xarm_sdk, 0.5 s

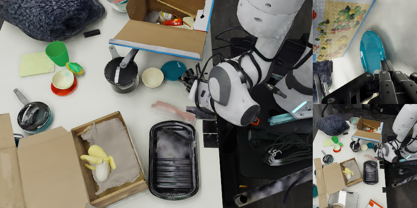R 401 -38 22, 51 -66 -55, -35 42 -84, 3. Camera 438 498 854, 6 -46 -89, -100 -7 -3
arm.set_servo_cartesian([401.0, -37.6, 21.6, -123.1, -0.8, -141.9])
arm.set_gripper_position(31)

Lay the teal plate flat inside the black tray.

arm.set_servo_cartesian([361.4, 22.4, 51.7, -122.6, -4.9, -131.6])
arm.set_gripper_position(4)
